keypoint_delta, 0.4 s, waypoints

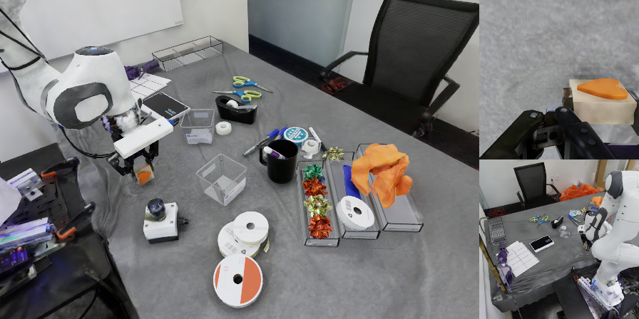R -301 564 569, 0 100 -1, -71 0 -70, 48. Camera 612, -3 68 73, 100 5 0

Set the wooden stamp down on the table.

R507519506469501475527501531
